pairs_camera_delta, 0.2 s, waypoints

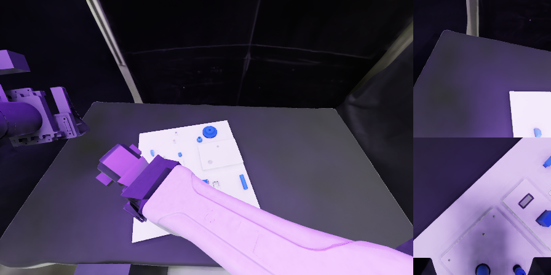R -123 177 418, -36 33 87, 53 -69 49, 29. L -336 -13 364, -15 -22 96, 98 -17 11, 73. Camera 510, 0 -57 -82

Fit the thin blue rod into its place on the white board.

R: position x=+49 y=-24 z=-26 rotation rx=-0.2 ry=+3.3 rz=+4.6 grip=+6 | L: position x=+1 y=+1 z=+0 rotation rx=-0.1 ry=+0.3 rz=+0.5
